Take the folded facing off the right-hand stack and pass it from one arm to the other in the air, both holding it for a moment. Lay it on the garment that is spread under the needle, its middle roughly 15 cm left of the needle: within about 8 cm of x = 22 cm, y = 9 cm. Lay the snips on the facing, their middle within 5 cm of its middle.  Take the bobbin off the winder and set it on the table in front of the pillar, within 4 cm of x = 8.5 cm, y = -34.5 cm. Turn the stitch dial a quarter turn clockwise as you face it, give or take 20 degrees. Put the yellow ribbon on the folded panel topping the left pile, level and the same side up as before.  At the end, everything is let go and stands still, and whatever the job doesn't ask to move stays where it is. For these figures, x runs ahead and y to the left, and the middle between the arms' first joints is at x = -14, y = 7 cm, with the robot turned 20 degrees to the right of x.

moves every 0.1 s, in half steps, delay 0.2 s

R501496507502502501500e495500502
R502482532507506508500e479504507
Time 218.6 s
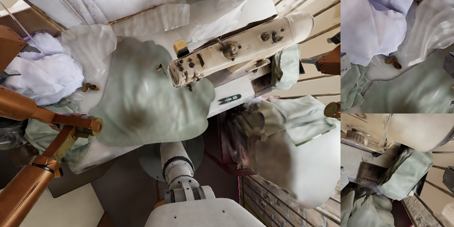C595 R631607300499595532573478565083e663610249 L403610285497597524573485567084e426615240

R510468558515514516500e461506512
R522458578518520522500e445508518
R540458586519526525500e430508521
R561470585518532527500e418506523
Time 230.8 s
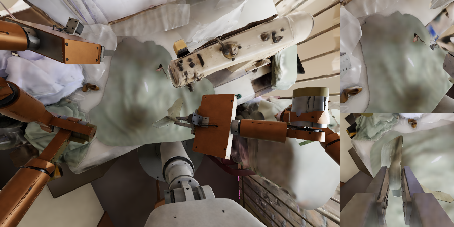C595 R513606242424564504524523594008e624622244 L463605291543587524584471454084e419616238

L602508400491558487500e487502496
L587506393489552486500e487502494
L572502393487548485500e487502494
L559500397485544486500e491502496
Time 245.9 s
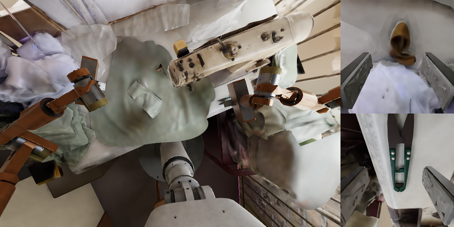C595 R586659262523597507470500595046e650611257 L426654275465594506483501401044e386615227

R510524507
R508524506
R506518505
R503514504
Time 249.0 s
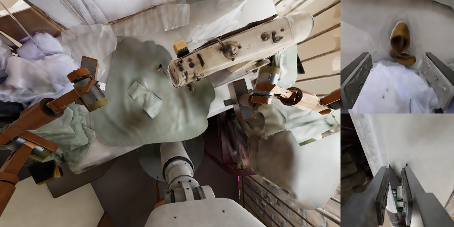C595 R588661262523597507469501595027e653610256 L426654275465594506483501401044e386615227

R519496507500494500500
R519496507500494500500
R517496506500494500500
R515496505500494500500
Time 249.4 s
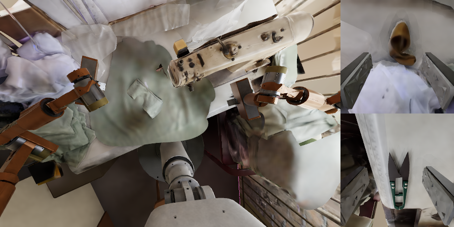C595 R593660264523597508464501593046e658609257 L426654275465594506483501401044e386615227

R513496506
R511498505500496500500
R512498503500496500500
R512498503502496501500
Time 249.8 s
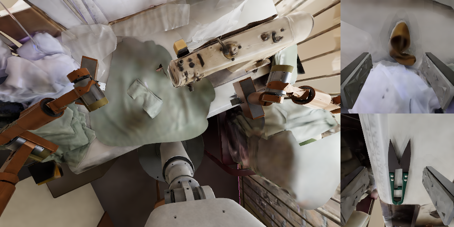C595 R595660264523597509461501592046e661607257 L426654275465594506483501401044e386615227

R510498503
R507498503500498500500
R505498503500496500500
R505498503
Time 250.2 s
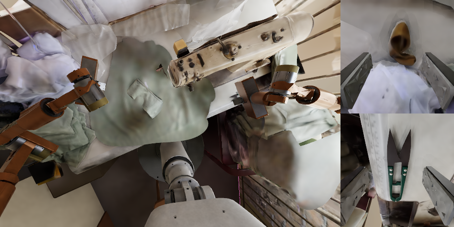C595 R597659265522597510459500591046e663606257 L426654275465594506483501401044e386615227

R505498503e503504493
R506500501500498500500e502506492
R506500501
R504498502
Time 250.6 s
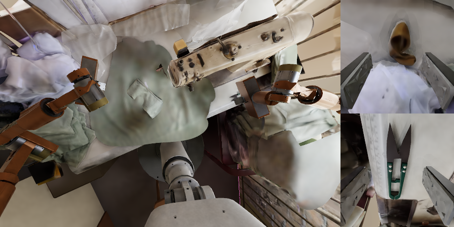C595 R598659265522597510457500590046e664606256 L426654275465594506483501401044e386615227

R504498502500498500500
R504500502
R505500503500498500500
R506498501
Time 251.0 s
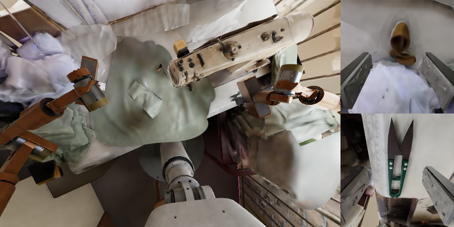C595 R599659266522597511456500590046e665606256 L426654275465594506483501401044e386615227

R504498500500498500500
R504500502
R505500503
R504498502500498500500
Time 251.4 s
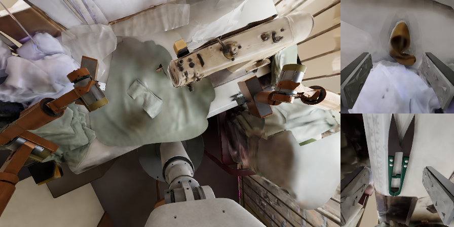C595 R600658266521597511455500589046e666605256 L426654275465594506483501401044e386615227

Re496506494
Re496508494
hold
hold
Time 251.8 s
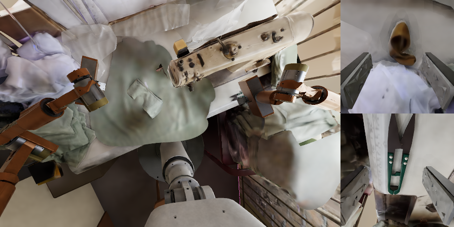C595 R601658267521597511454500589046e667605255 L426654275465594506483501401044e386615227

hold
R506510505
R512522508
R512522508
R511522505
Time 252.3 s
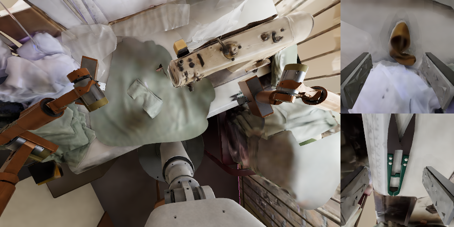C595 R601660267521597511454500589046e668605254 L426654275465594506483501401044e386615227

R510522507501502498500
R507516503
R504514502
R502514501
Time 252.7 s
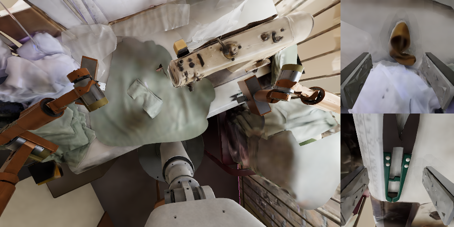C595 R603664268522597511454500589046e670606253 L426654275465594506483501401044e386615227

R500516500
R500516500
R500510500
hold
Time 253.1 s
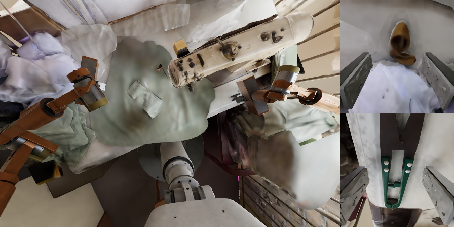C595 R603668268522597511455500589046e671606252 L426654275465594506483501401044e386615227

hold
R500500500500500500463
R500500500500500500463
R500500500500500500482
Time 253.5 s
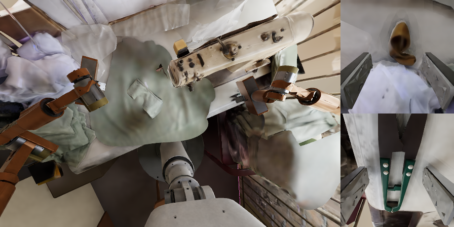C595 R604668269522597511455500589027e671606252 L426654275465594506483501401044e386615227

R500500500500500500493
R500500500500500500493
R500500500500500500493
R499488497
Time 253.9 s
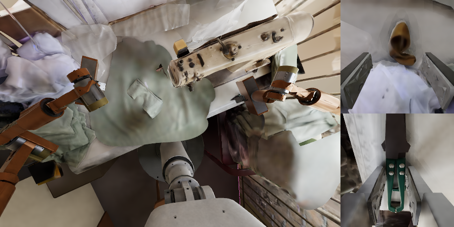C595 R604668268522597511455500589016e671606252 L426654275465594506483501401044e386615227

R498476495
R498480495
R497480496e495506497
R497474496e493506497
R495480496
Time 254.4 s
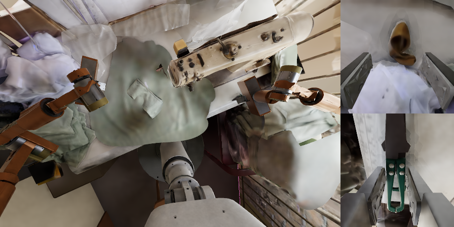C595 R604663268522597511455500589016e670606252 L426654275465594506483501401044e386615227

R497492496
hold
hold
hold
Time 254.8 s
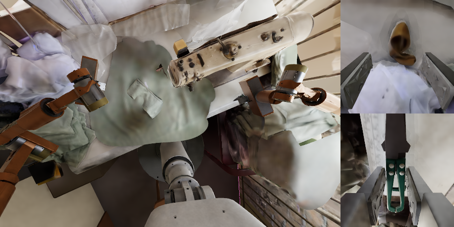C595 R603661267522597511455500589016e666607253 L426654275465594506483501401044e386615227

R480500499499492502490e487504505
R425498490497472505490e447514519
R356492477499446511490e392522535
R300480459502422514490e348522542
R275466438506408512490e316514540
R272454416511402510490e301502530
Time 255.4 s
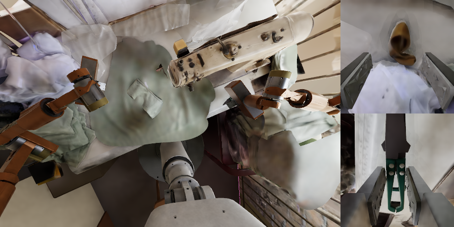C595 R577659262511598517425497566016e648609257 L426654275465594506483501401044e386615227

R288448400515404510490e308488516
R322448399516414508490e332480503
R371456413515432505490e369478495
R425472444512458503490e421484493
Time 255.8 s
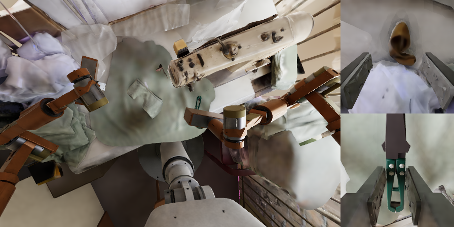C595 R533649243489596526401488501016e614609262 L426654275465594506483501401044e386615227

R471490477506484501490e469494496
R494498495
hold
hold
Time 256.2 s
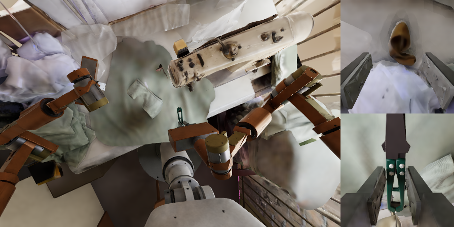C595 R524646236483594528402487483016e600607261 L426654275465594506483501401044e386615227

hold
R496500503e500500500
R486498506500496500490e495502496
R471498515500492500490e490502493
R456496523500490500490e483502489
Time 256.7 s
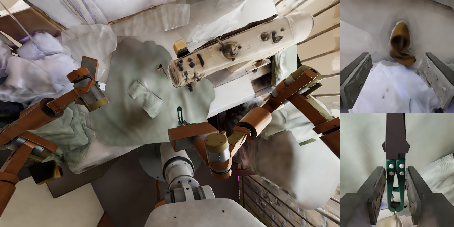C595 R522646238483594529403488481016e599607260 L426654275465594506483501401044e386615227

R444494528501486498490e474502485
R437496534501484498490e471504482
R435498538499482497490e468504478
R433500541500480496490e467504477
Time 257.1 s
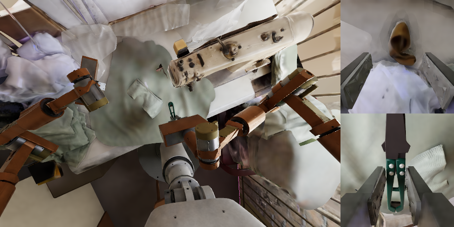C595 R512645244481594527405489471016e595608258 L426654275465594506483501401044e386615227

R434502544500480496490e463502475
R438506546500478496490e465502476
R445510545501476494490e466502475
R451514541501476494490e466500475
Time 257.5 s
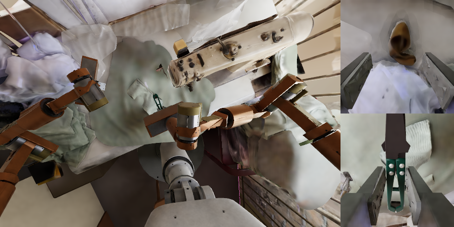C595 R498646253480595524411493456016e588608253 L426654275465594506483501401044e386615227

R457518535499478493490e466500475
R466522530499478493490e467500475
R470522525499480493490e473500478
R477522520499482493490e476498480
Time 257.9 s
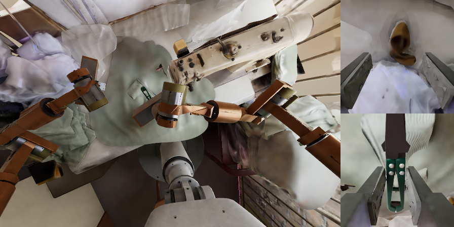C595 R489649261481596521420498440016e582608248 L426654275465594506483501401044e386615227

R482520514498484495490e481498484
R489516510497490496490e486500489
R494508504499494497490e493500492
Re497500496
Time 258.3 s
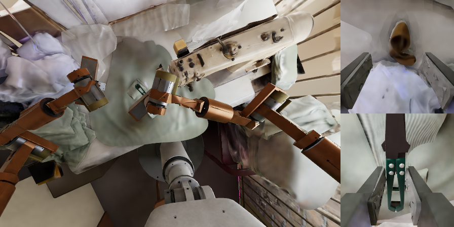C595 R485654265484597518427500432016e578608245 L426654275465594506483501401044e386615227

hold
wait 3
R496512503
R495520502
R495522502e506490521
